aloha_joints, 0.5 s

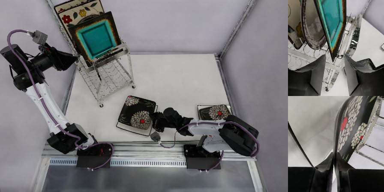R joints 57 75 20 19 -15 -100, 187 -13 82, 23 80 -56, 15 54 83, 5. L joints 38 77 95 -35 76 5, 317 346 452, 77 -63 -11, -60 -77 20, 38. Camera -171 15 969, 49 1 -87, 2 -100 -1
[0.656, 1.341, 1.661, -0.612, 1.329, 0.084, 0.42, 0.988, 1.303, 0.343, 0.339, -0.259, -1.747, 0.05]

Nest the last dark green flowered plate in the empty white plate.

[0.656, 1.341, 1.661, -0.612, 1.329, 0.084, 0.42, 0.996, 1.614, 0.246, 0.738, -0.253, -1.736, 0.00]
